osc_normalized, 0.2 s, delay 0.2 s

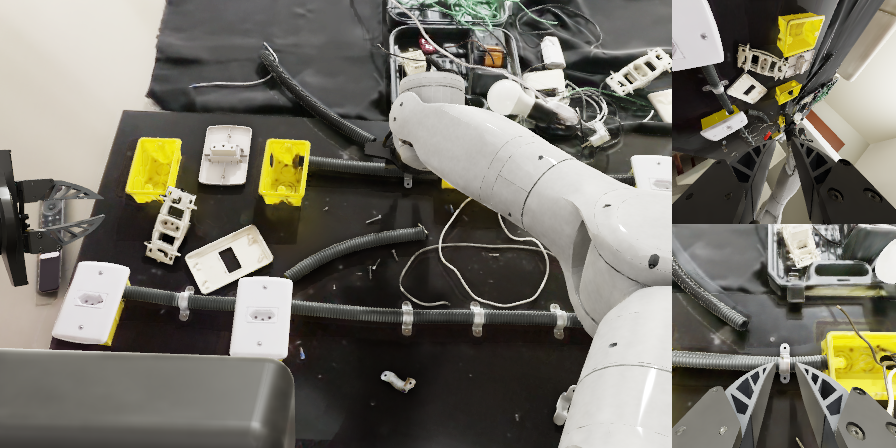R 593 -169 39, 42 0 -91, 0 -100 1, 25. L 389 230 210, 47 -74 -49, 80 11 59, 29. Camera 29 -79 819, 50 3 -86, 5 -100 0

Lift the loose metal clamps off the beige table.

[-0.151, -0.061, 0.138, 0.005, 0.019, -0.044, 0.41, 0.000, 0.000, 0.000, 0.000, 0.000, 0.000, 0.33]
